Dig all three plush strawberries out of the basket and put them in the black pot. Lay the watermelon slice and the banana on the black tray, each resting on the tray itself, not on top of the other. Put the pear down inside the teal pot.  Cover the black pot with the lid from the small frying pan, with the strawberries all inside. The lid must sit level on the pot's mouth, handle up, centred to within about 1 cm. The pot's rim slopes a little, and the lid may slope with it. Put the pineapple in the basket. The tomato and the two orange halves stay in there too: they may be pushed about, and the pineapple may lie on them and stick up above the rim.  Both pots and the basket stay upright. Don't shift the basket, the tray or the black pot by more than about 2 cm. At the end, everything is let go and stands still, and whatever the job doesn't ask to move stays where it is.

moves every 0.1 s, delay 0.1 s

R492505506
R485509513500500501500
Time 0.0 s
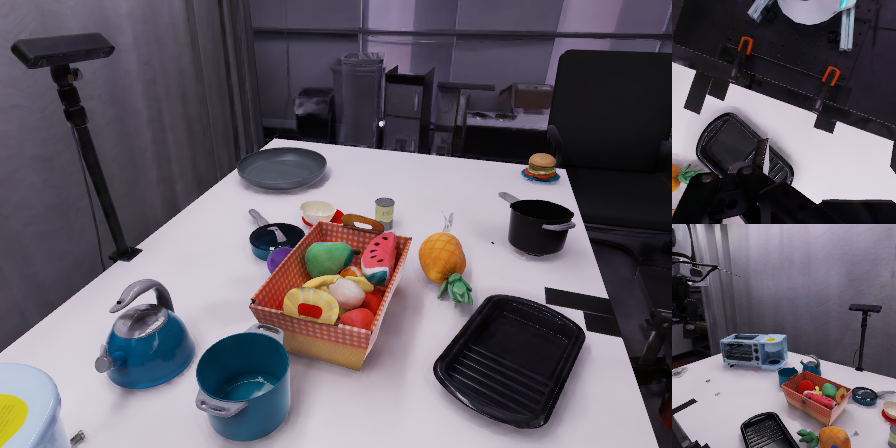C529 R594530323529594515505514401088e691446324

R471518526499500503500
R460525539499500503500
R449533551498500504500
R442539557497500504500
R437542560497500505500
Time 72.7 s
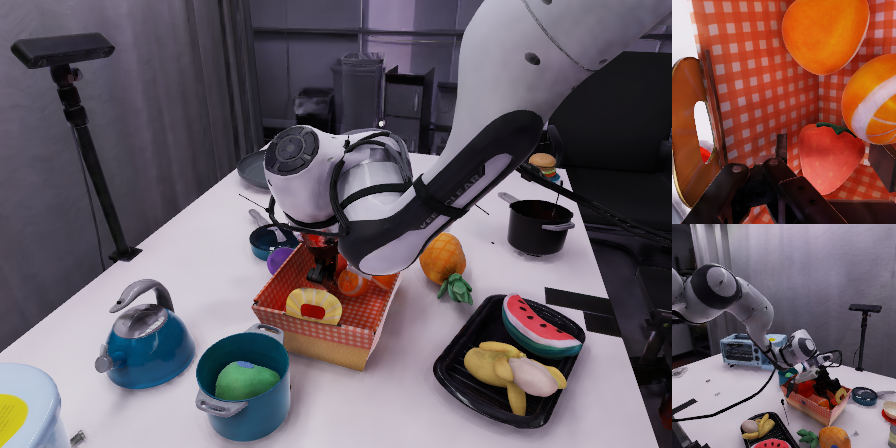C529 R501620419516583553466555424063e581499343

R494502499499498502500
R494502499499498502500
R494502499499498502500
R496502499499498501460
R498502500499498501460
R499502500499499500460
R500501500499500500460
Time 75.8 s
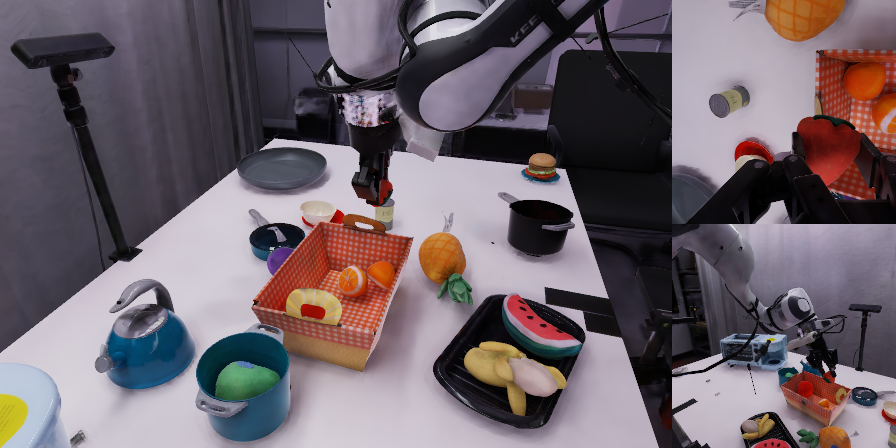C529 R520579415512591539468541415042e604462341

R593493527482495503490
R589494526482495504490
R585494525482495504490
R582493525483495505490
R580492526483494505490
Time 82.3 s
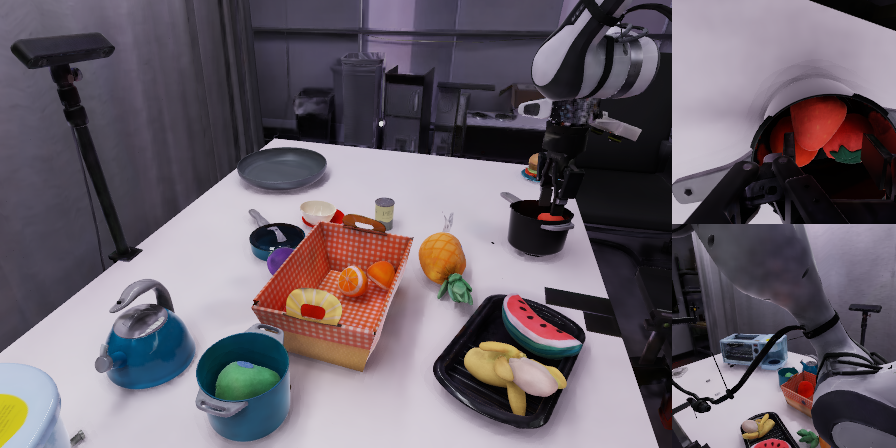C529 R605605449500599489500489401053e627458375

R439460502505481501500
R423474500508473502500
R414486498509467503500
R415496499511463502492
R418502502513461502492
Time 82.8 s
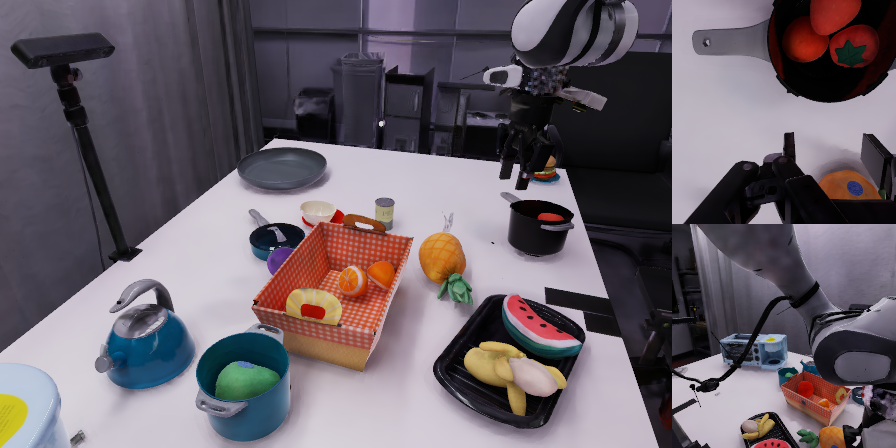C529 R581591447495600496527498404052e627454367

R421506505515461501494
R422509506516461500500
R423510507516461499500
R422510507517461498500
R421510507517461497500
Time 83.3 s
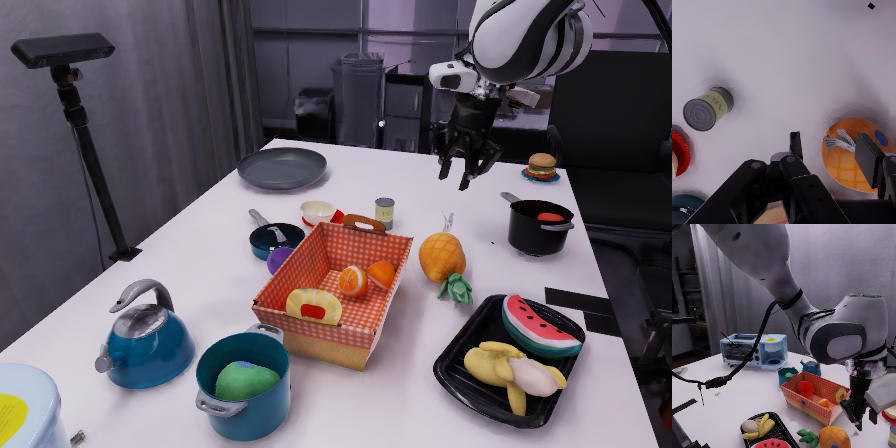C529 R552590444489599510569515429044e620457366

R421510507518461497500
R419510507518461496500
R418510507519462495500
R416510507520462494500
R413511506521463493500
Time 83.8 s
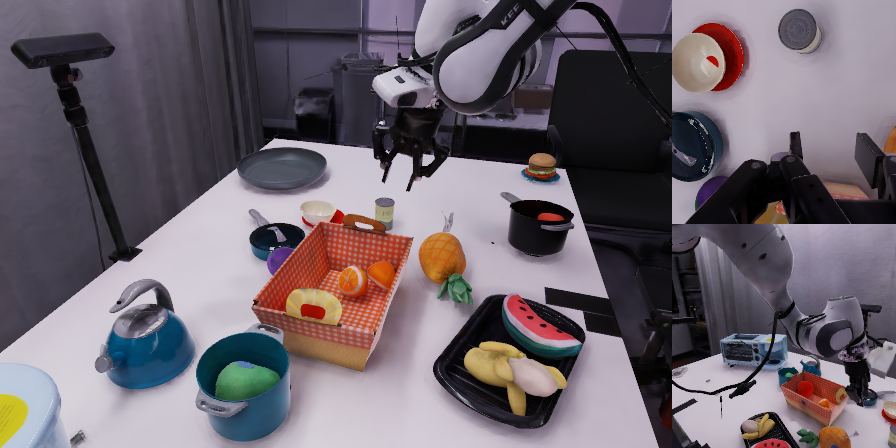C529 R525589443482596523594524474044e611464366

R410512506521463492491
R408512506522463492491
R407514508522465491494
R407517509523467490500
R415522511521472490500
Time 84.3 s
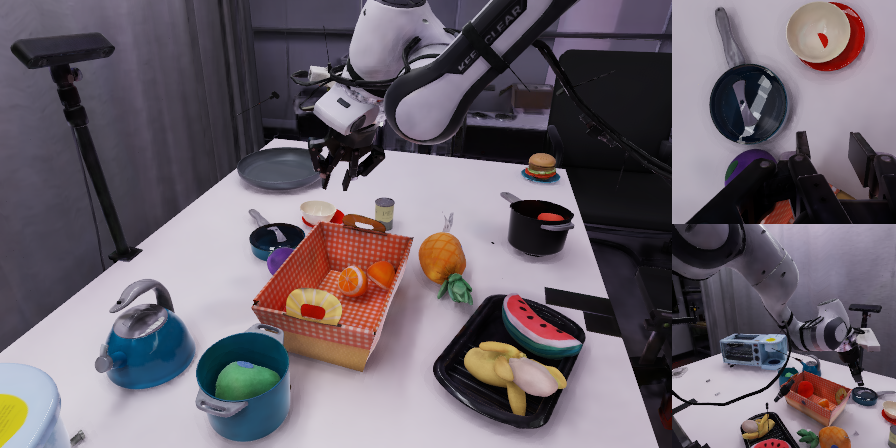C529 R495590441475590535596518523035e599477366

R422527512519477490500
R438532514516482492500
R451535517513487494500
R469532515510492495500
R481527511508495496500
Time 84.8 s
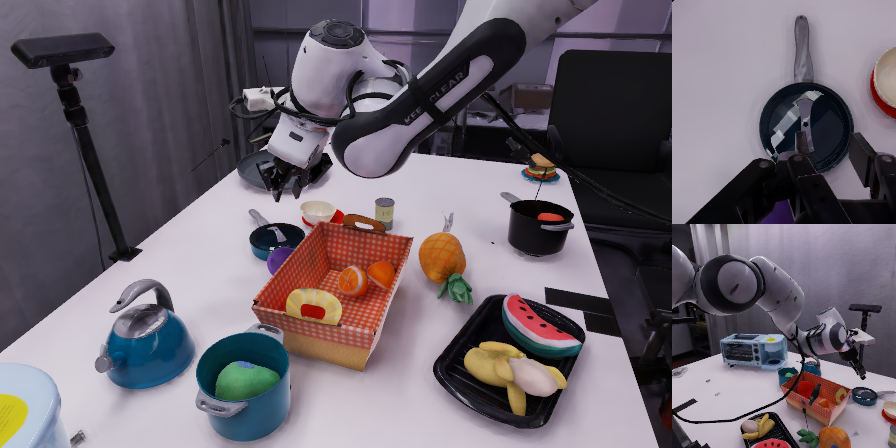C529 R474597442471586542587505549036e589496367

R488518508506497497500
R491511505505498498500
R492506504505499498500
R493505503504499498500
R494507502504499498500
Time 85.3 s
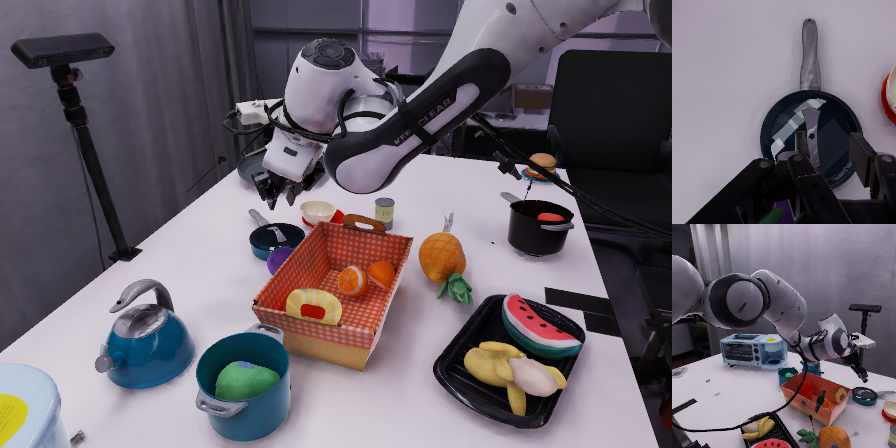C529 R472600444471585544586503551036e588503368

R495508501504499498500
R495508501503500498500
R495504500
R495500500
R496497500
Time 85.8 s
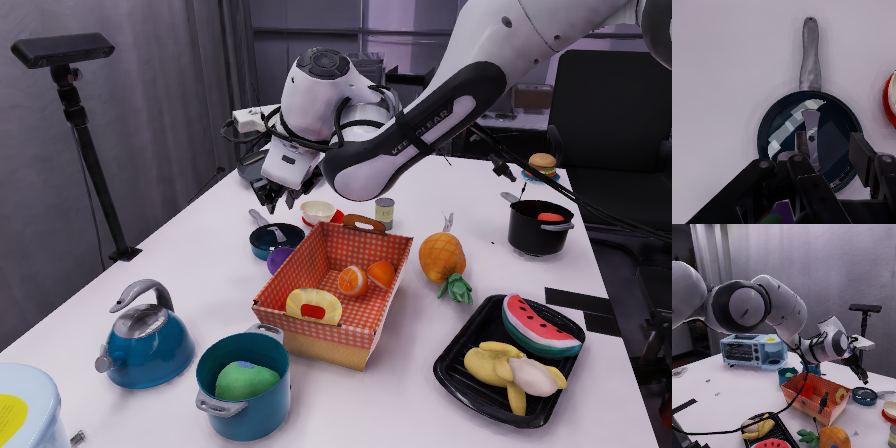C529 R471603445472585545585500553036e587506368

R499496500
R501498501
R502499500
R503500500
R502500499
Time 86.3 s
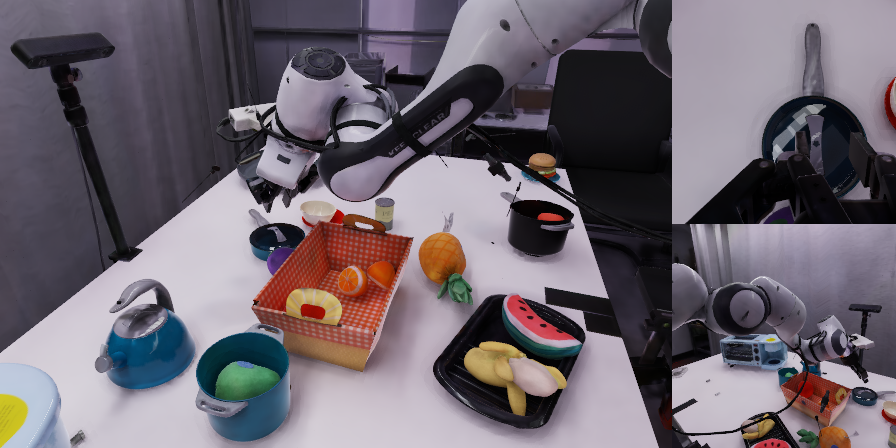C529 R470602445472584547586500552036e586507368

R502500499
R502500499
R502500499
R502500499
R502500499
R502500499
R498508503499499499500
R494515506498498499500
R491523509497497499500
R487529511497495499500
R487532511498496500500
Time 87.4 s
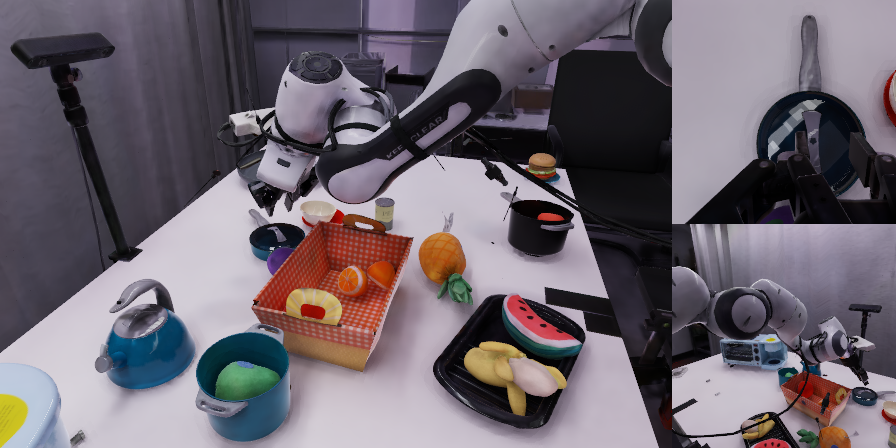C529 R471605446475585546586498551036e586511368

R487533510498496501500
R487527506499497502500
R488520504499497503500
R491511501498498503500
R494504499498498502500
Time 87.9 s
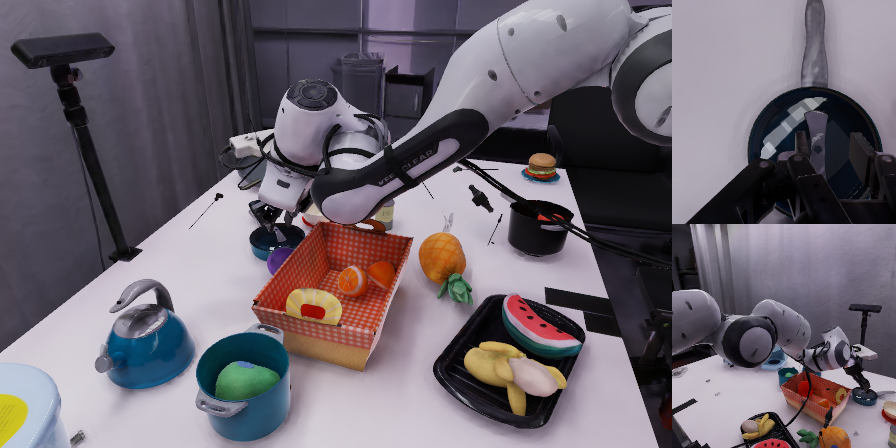C529 R470616448475586545585497553036e587523371

R495500499498498502500
R495499499498498502500
R495499499498498502500
R495499499498498502500
R495499499498498502500
R495499499498498502500
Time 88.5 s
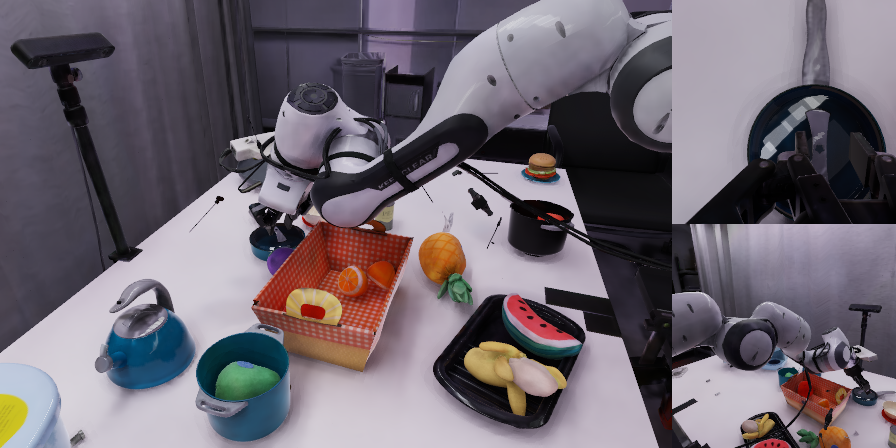C529 R470616448475586544585497553036e587525371

R495499500499498502464
R496500500500499502464
R497501500500499501467
R498502500500499501476
R499502500500500500485
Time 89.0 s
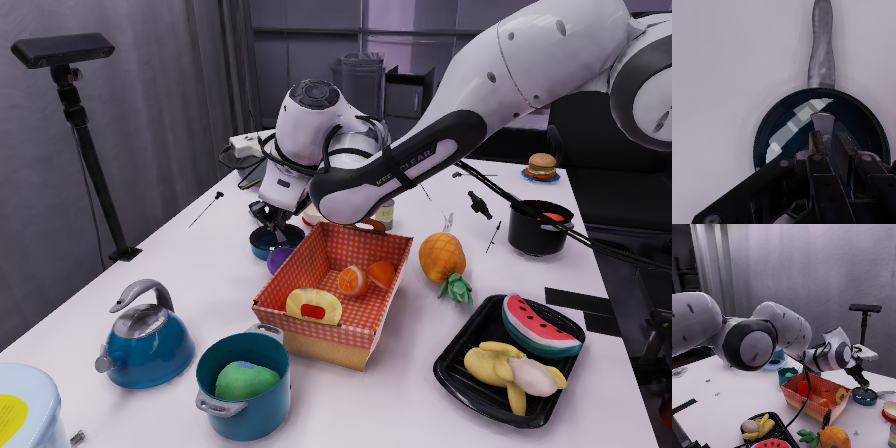C529 R469616448473586543584499554012e587525371

R500502500500500500490
R500502500500500500490
R500502500500500500490
R501502500
R501502500
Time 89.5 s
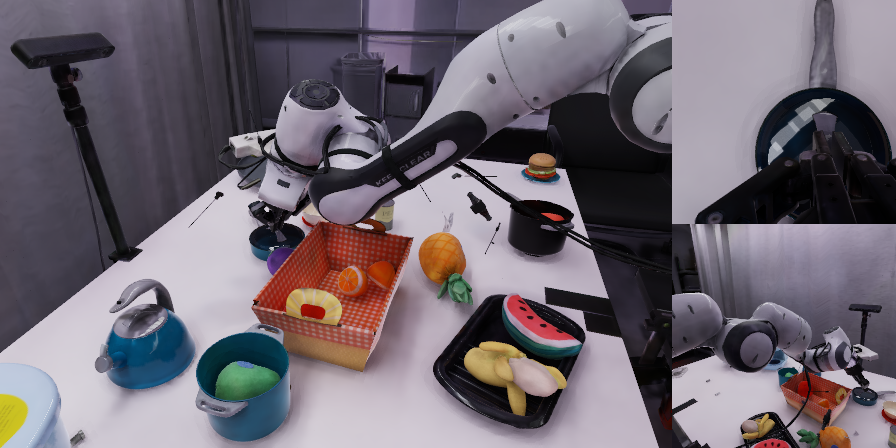C529 R468616448472586543584500555010e587525371

R501502500
R501502500
R501502500
R501502500
R501502500
R501502500
R501502500
R501502500
R501502500
R501502500
R501502499
R501502499
R501502499
R501502499
R501502499
R504491498
R507481496
R512461496498504500490
R518441496497507499490
R536425498494514498490
R554418498492520498490
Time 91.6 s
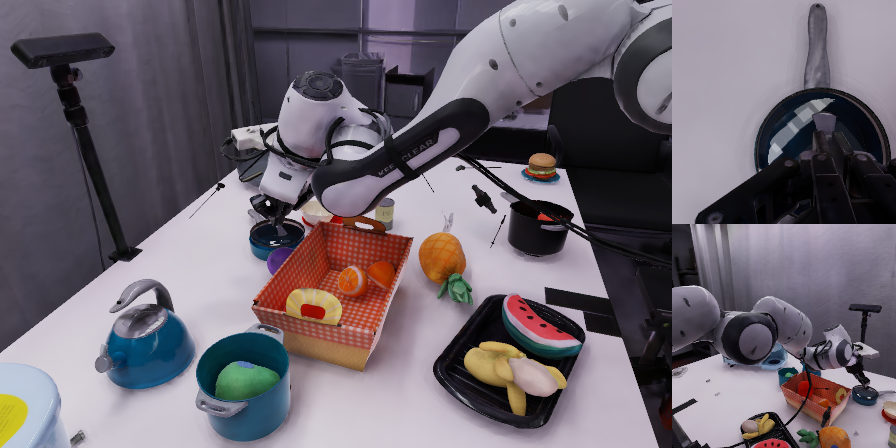C529 R469610448472586543585502553010e588518371

R579431497490525496490
R597447494489528495490
R611466491489531494490
R619478489489533494490
R621484487490535495490
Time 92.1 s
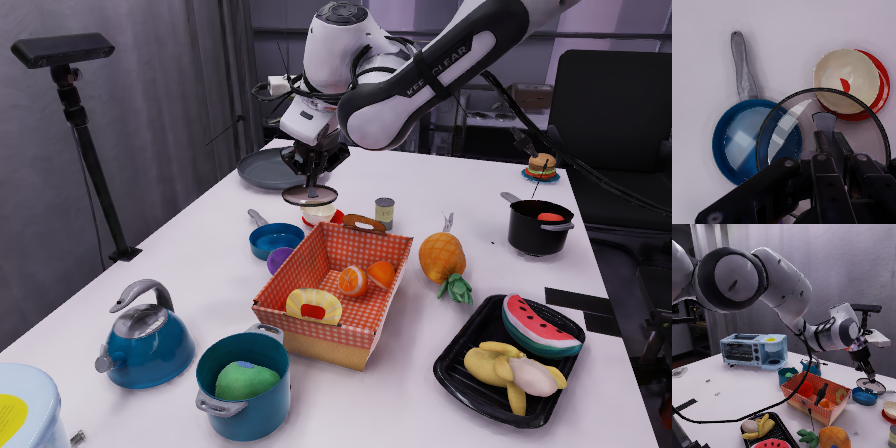C529 R490593453484590540596504528010e594491371

R621484486491535495490
R620483486493536495490
R618481486494537495490
R616480485496537495490
R614480485497537495490
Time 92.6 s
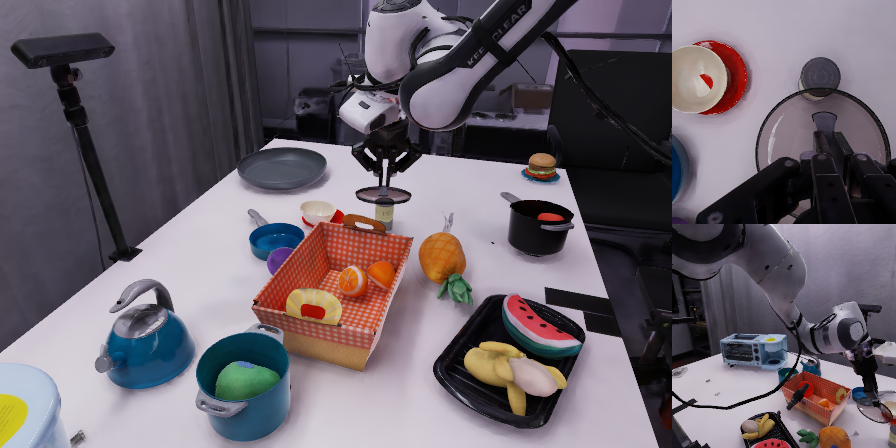C529 R527594454505594534599499488010e603474369

R613481485499536495490
R611481485500536495490
R610482485501534495490
R609482486503533494490
R605483486504530494490
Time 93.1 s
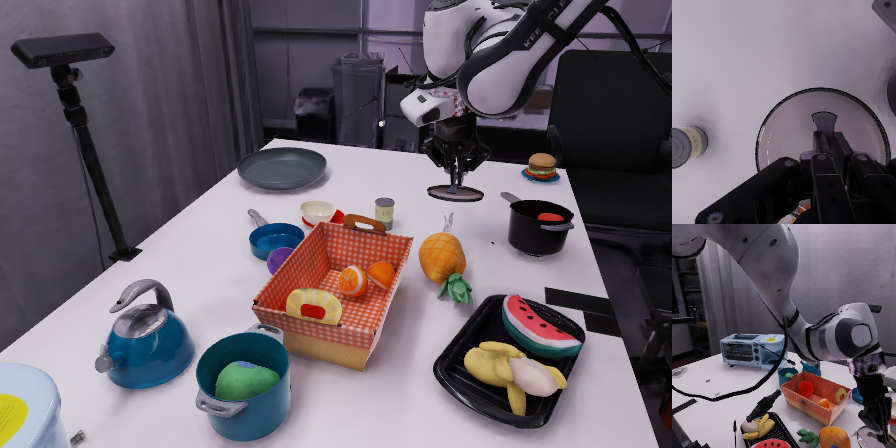C529 R563593455523593527586493449010e612463366

R601485486505528494490
R589488484505524495490
R579491483504520496490
R559497484503515497490
R543502486503511498490
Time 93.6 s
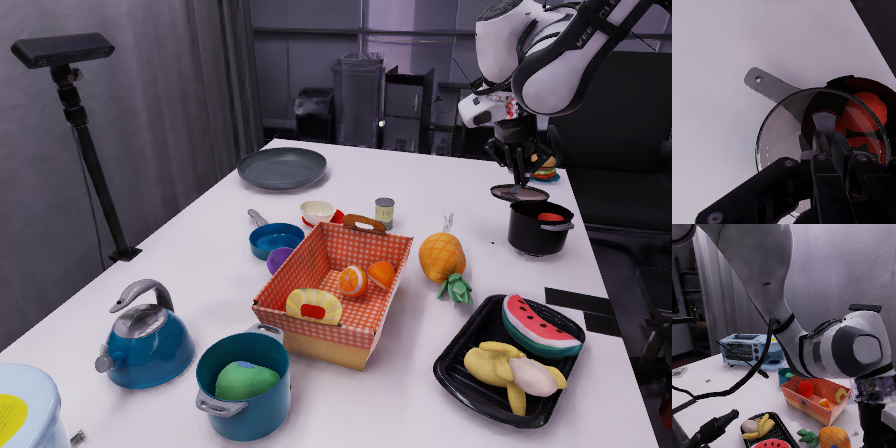C529 R594594456537590522568490427010e618458366

R527502487503507500490
R517501488503504500490
R512498490503503501490
R510495492503503500490
R509493494503503500490
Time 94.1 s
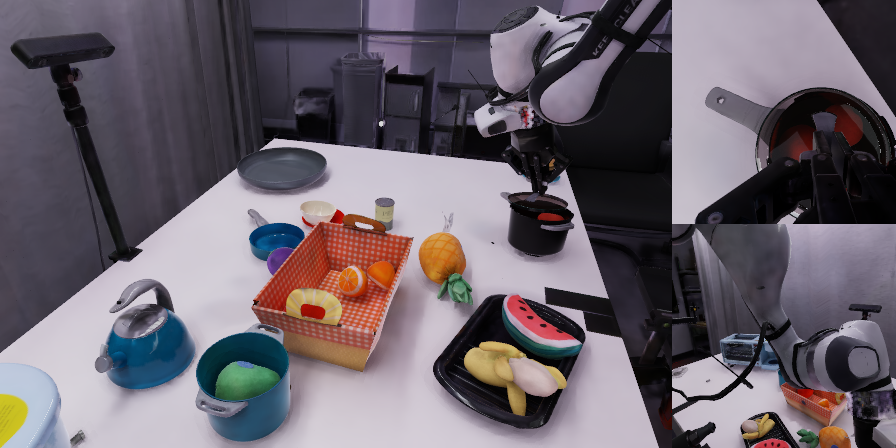C529 R601597453539590520563489423010e619458366

R509492495503503500490
R509492495503502500490
R509492495503502500490
R508493494
R506492494
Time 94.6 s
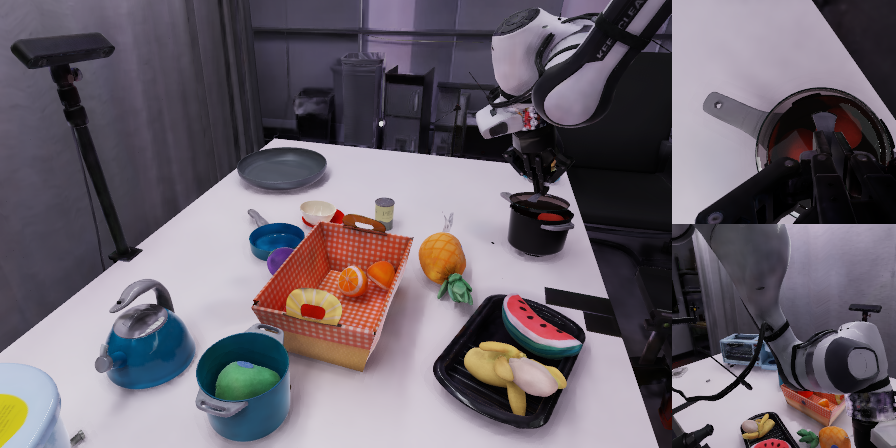C529 R602597453540589521563490423010e619457365

R503493494
R500495496
R499497498
hold
R500502501
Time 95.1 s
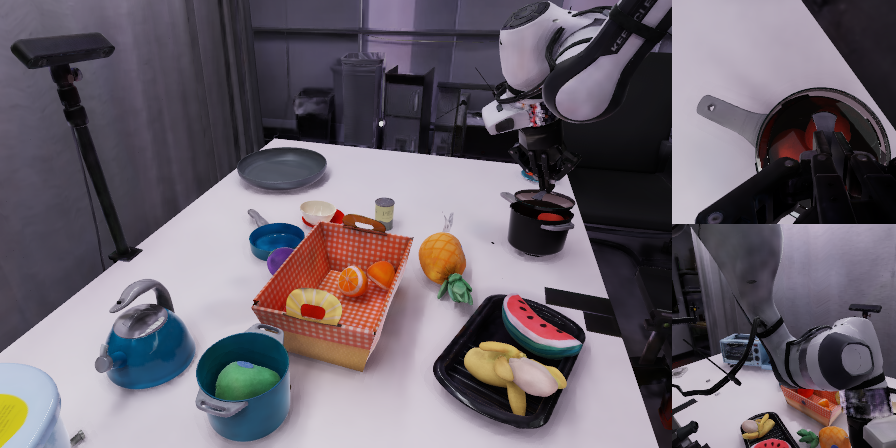C529 R603595451539590521562492422010e621455364

R500502502
R500502502
R500502502
R500502502
R500502502
R500502502
R500502502
R500502503
R499501503
R499500503
R499500503
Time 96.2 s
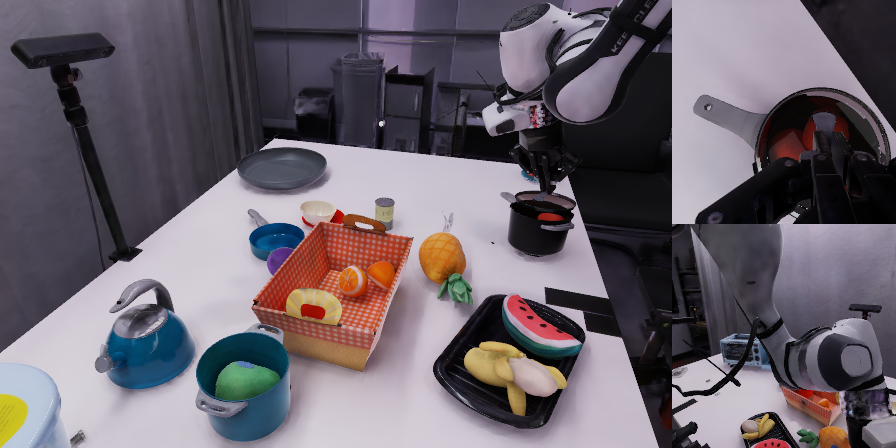C529 R604596451539589521562491422010e621455364

R499499503
R499500502
hold
hold
hold
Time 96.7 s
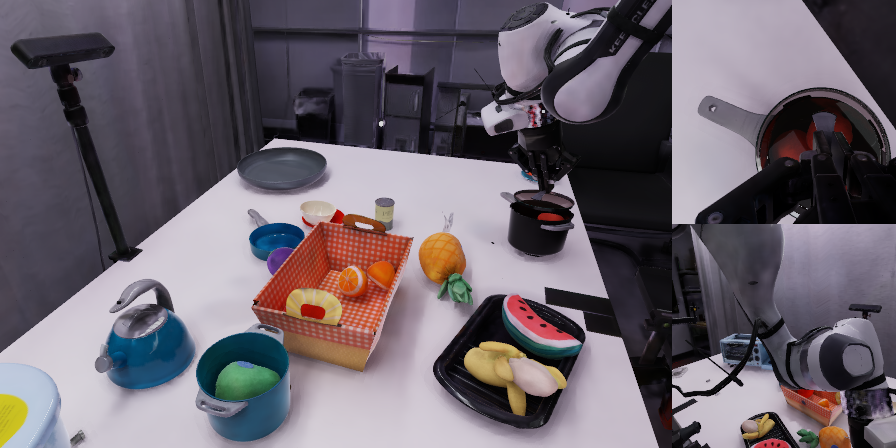C529 R603596452539589522562492422010e621456364

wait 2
R498502501
R497505503
R496508503
R496510502
R496512500
R496512499
R496511498
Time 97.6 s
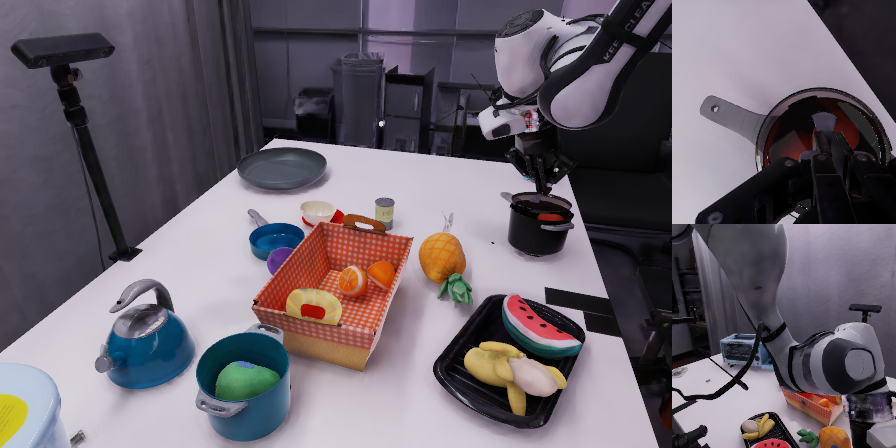C529 R603598453540589522562491422010e619457365

R496511497
R498508495
R499506493
R499504493
R499504493
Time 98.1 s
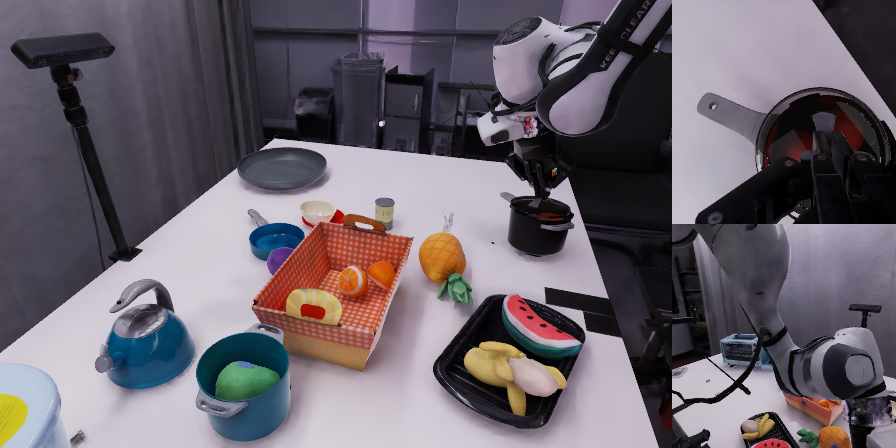C529 R603600453540589523563491423010e618459366

R499504493
R499504493
R499504493499502502524
R499504493499502502524
R499504493499501502523
R500502495499501501515
R500500498499501501507
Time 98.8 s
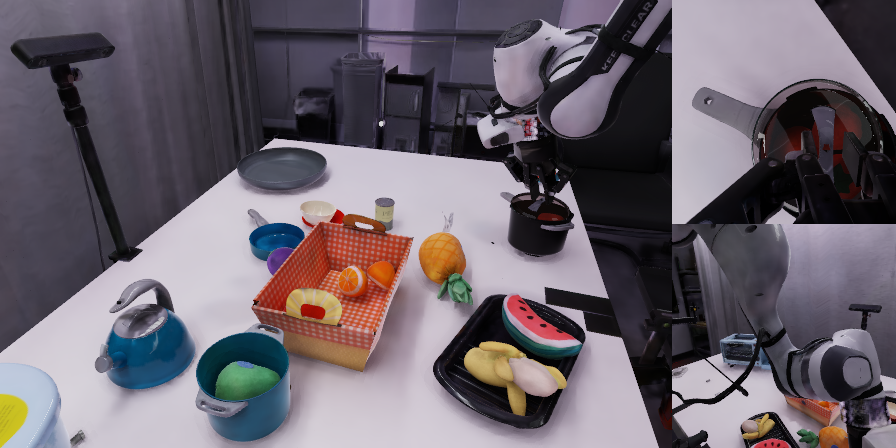C529 R603601451540589522562491422030e618459366

hold
R500498501
R500497501
R499497501
R499497501
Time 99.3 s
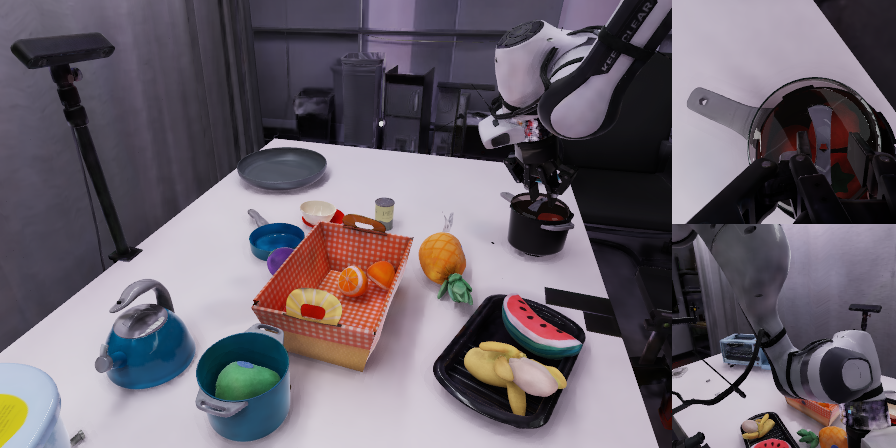C529 R603602451539590521561492421034e618459366

R499497501
R499497501
R500498500
hold
hold
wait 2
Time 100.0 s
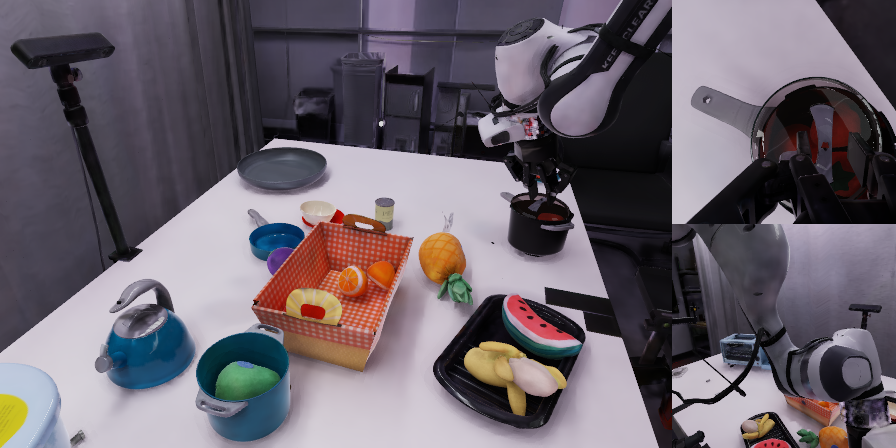C529 R602601451539590521562492422034e619458366

R503492498
R504483496
R497473491499498500500
R490465486497496500500
R473467471492487501507
R459472457488480502507
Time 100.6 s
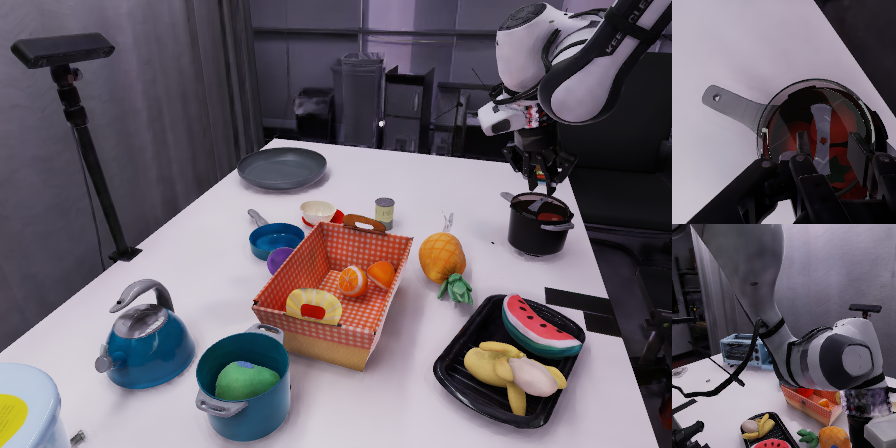C529 R600595451537590521564491424035e621455364

R450482445484473504505
R449489440483469505500
R453495440483467506507
R457498442484466506507
R459500445485465507512
